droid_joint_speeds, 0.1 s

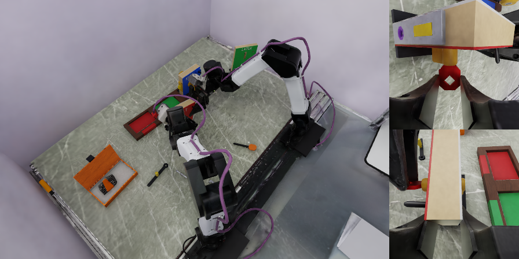R joints 18 119 62 34 -64 -19, 395 -17 93, 10 98 -16, 99 -11 -3, 30. L joints -30 94 53 0 12 -43, 340 43 102, 54 -55 -63, -7 -78 62, 32. Camera -47 446 939, 36 -41 -84, -75 -67 0

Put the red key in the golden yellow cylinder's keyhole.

[0.00, 0.00, 0.00, 0.00, -0.01, 0.00, 1.00, -0.08, -0.01, 0.05, -0.06, -0.14, -0.14, 0.76]
